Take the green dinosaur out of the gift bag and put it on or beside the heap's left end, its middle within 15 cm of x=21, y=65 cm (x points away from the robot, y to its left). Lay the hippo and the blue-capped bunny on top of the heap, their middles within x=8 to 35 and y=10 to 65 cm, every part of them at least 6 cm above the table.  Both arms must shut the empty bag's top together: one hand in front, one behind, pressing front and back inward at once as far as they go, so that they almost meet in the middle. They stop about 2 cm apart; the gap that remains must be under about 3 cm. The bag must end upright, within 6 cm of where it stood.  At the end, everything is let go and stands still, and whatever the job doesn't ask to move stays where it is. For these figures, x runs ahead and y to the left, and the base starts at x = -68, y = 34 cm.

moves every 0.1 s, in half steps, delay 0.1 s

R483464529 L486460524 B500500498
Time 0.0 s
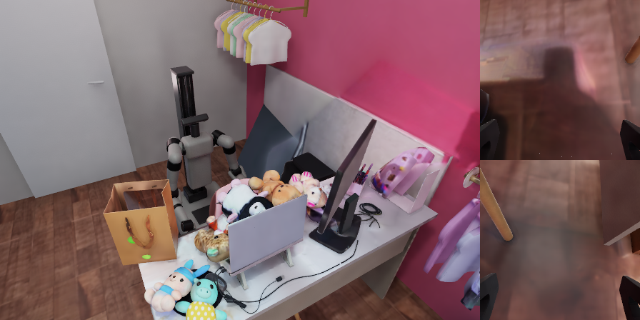C535 R431869499524566428415477452089e382817608 L553874575547568444414523455089e486817671

R470428559 L472422551
R457412574 L469400565
R449426579 L473410577
R460418572 L472408564
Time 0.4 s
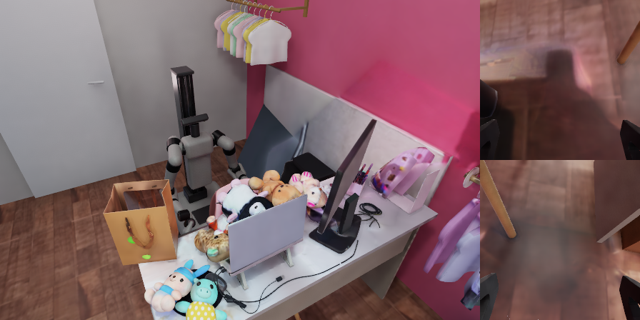C535 R425853509525565428415478451089e374819615 L547857582547568443413522455089e485819680

R471402557e477506535 L474400552
R483390541e491500511 L483390537
R492384530 L487384527
R502380520 L490382517
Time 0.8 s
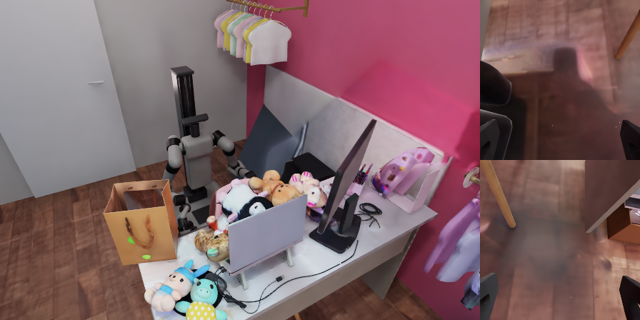C535 R418834520523566429415477452089e368819620 L542837592547569444414522454089e485818686

R508370507 L493372505
R505364491496498502500 L495372497
R506414494495498501500 L504418500
R510412494498498499500 L504414500
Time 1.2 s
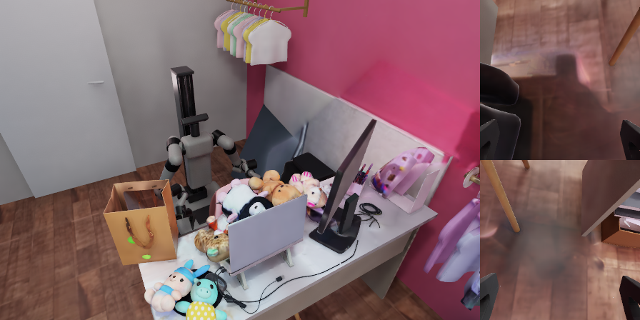C535 R419812522524566429416478451089e365812610 L540816592546568443413521455089e493813682

R504442505 L501442505
R507458504497500498500 L502460501
R505432499498500499500 L498436499
R502448508501500503500 L495448504
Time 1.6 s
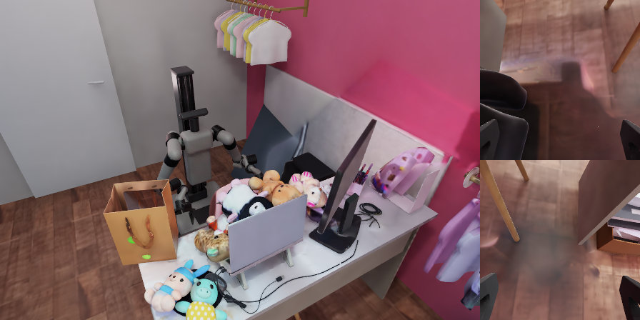C535 R419803522524566429416478451089e366803609 L541806592547568444414522454089e493803682

R512406495498498499500 L501410498
R506430497 L500434500
R507454504495502497500 L502458501
R507432500498502499500 L500434500
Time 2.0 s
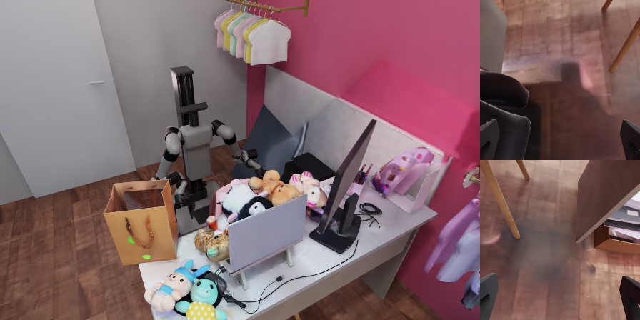C535 R420792522524566429416477451089e367793608 L540796592547568444413522455089e494793681

R504448509500500500500e498436511 L500448507
R512404495498498496500e510424487 L503408499
R506434501 L502434501
R504456505494500499500e487436522 L503458502
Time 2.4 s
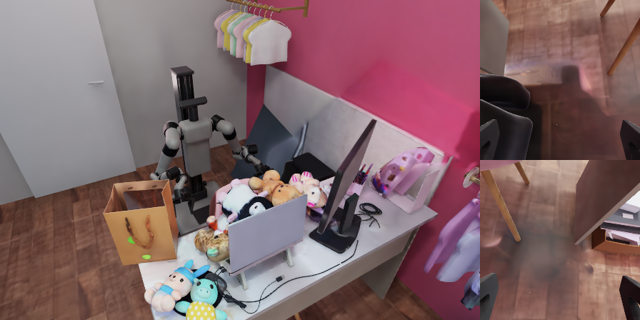C535 R420783522524567430416478450089e368784608 L539786591546568444413522455089e493784681

R507432500498500499500 L502438504e490436501
R502448508501500503500 L498450508e485438503
R508452502494500499500e490438517 L499456497
R507430500498500499500 L498434496
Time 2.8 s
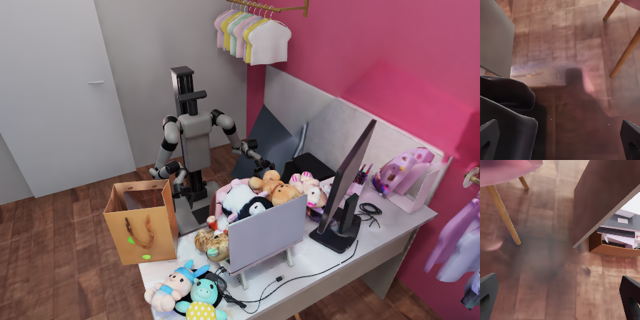C535 R421774522524566429416478451089e368774609 L540777591548568444414523454089e493774681

R501448510500500500500 L497448505
R512404495499498497500 L499408497
R506432501498500499500 L500434500
R505454503494500499500 L500456500
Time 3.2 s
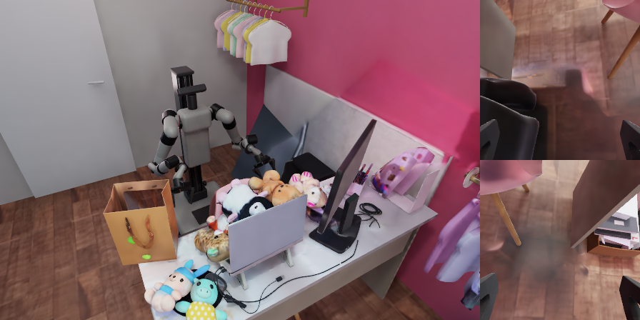C535 R421764523524567430416478450089e368765609 L539768591547569444414522455089e493765681

R505432499498500499500 L499436502
R501448510502500501500 L499450506
R512404495499498497500 L499410497
R507430500497500498500 L500432500e492436498
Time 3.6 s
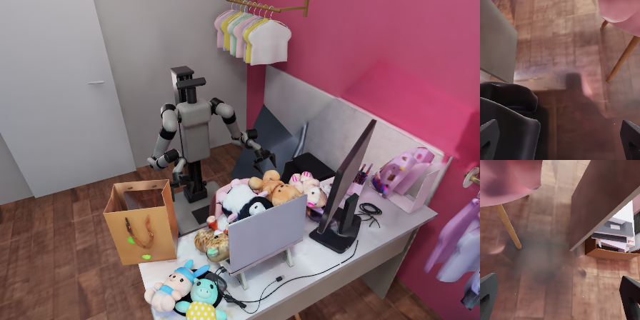C535 R421755523524567430416478450089e368755610 L539759591546569444413522455089e492755682

R505454503494502499500 L500456500
R504432500497500501500 L498434499
R501446510500500500500 L495450504
R508404493498498499500 L499410497
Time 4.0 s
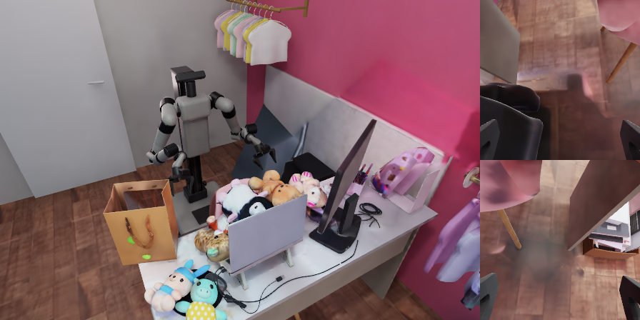C535 R422746523524567430416478451089e368745610 L538750591547569445414523455089e491745681

R504432500498500499500 L498434499
R505454503494502499500 L498458499
R507432500498500499500 L502432501
R503448511500500500500 L500450507
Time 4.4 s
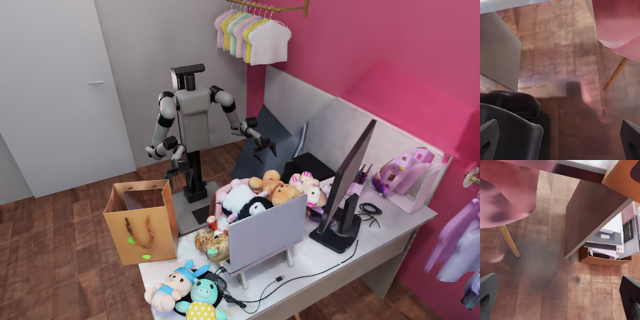C535 R422736523523566429416477451089e369735610 L538740590546568443413521455089e491735681

R510404494498498499500 L503408499
R505430499498500499500 L502432501
R507454504495500497500 L502458501
R504432500498500499500 L502432501
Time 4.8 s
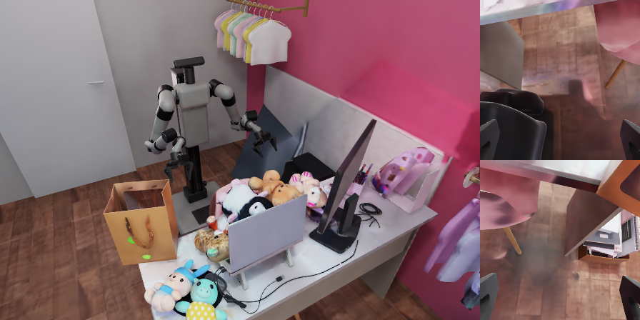C535 R423724523524566429416478451089e370725609 L538729589547568443413522455089e491725680

R501448510499500502500 L499450509e486440501
R512404495498498499500 L501408498
R506432501498500499500 L495436497
R509454505495500497500 L498458499
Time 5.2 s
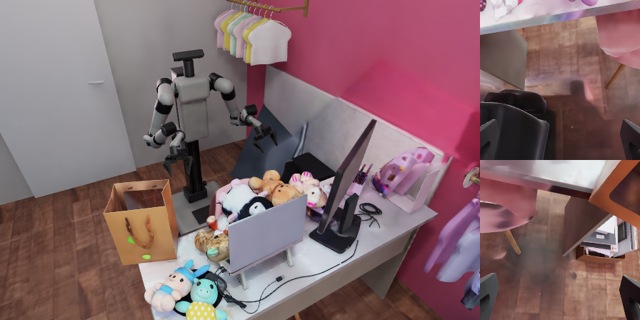C535 R423715523523567430416477451089e370715610 L537719590547569444414522455089e490716680

R507432500498500499500 L501434503
R501448510500500500500 L500448507
R507452500495500497500 L503456499
R502480504 L502480501
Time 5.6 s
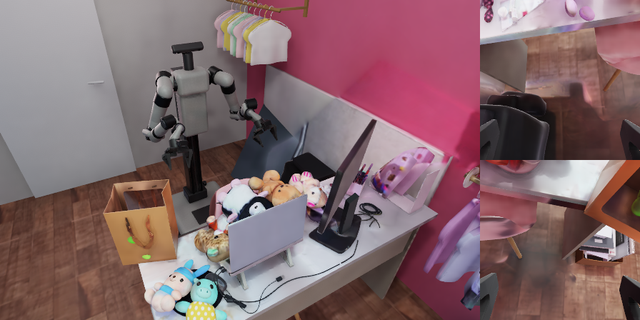C535 R424706523524566429416478451089e370707610 L537711589546568443413522455089e490707680

R500496507 L504498509e493494500
R503494502 L505498507e495504497
R504496500 L495500504
R503496499 L496500500
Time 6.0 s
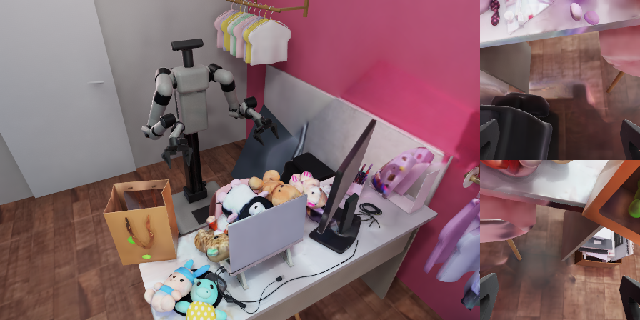C535 R424705524524566429416478451089e369703612 L538710590547568444414523455089e489704681

R503496499
hold
hold
hold
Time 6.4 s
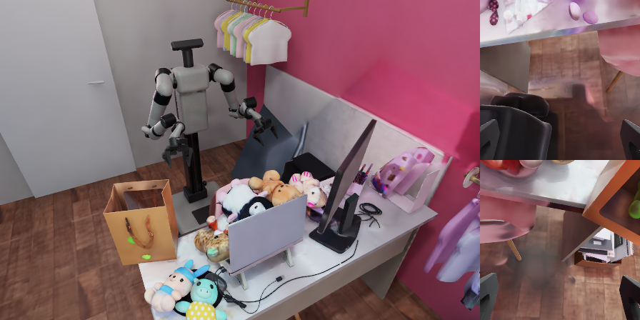C535 R424705524524566428416478451089e369703612 L538710590548568444414523454089e489704681

hold
hold
hold
hold
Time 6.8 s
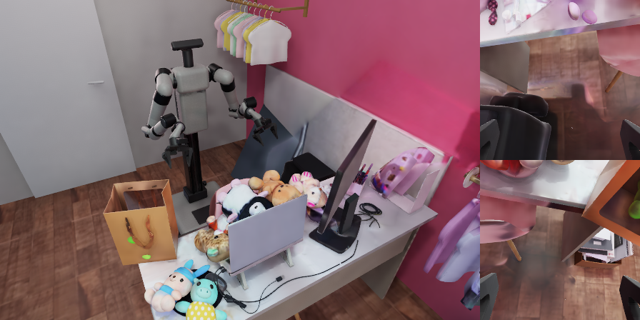C535 R424705524524565428416478451089e369703612 L537710590547568444414523455089e489704681

hold
R505450496502500501500 L499448497
R505448499500500500500 L499448497
R512408491 L500406488
R506436501 L500434493
R514416496499494495500 L504410486497502498500
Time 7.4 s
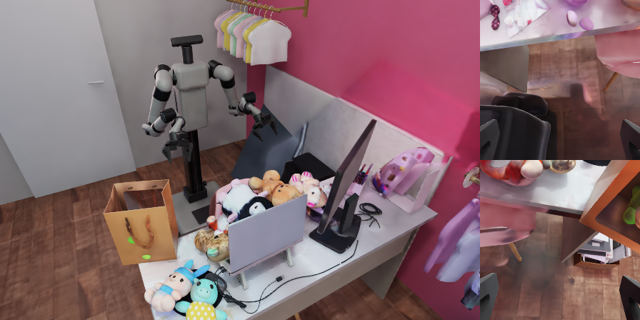C535 R425696523524566428416478451089e371697610 L536701589546569444413522456089e489698679

R521394492499488490500 L507392483498500499500
R528384484500480484500 L505374471486512504500
R538382478498472476500 L511374462476520505500
R541406478499470474500 L510398459475524506500
